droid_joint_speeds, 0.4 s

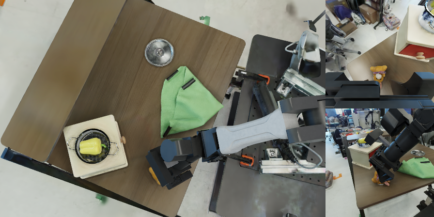R joints 26 121 72 -3 -13 -16, 418 229 42, 44 46 -77, 72 -70 0, 69. Camera 417 316 1199, 6 -22 -97, -96 -28 1

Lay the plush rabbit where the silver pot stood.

[0.01, 0.10, 0.06, 0.00, 0.00, 0.00, 0.07]
